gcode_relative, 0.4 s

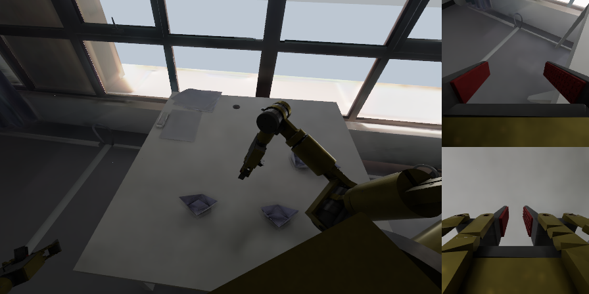R 513 -337 129, 15 21 -97, -77 63 2, 25. L 554 433 67, 73 2 -68, 1 -100 -1, 83. Base. Head -24 46. Camera 56 -27 845, 64 -29 -71, -41 -91 0

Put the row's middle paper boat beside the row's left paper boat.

T1 G91 G1 X3.3 Y-111.3 Z6.2 A0.0 B-0.4 C-9.0 S27.3
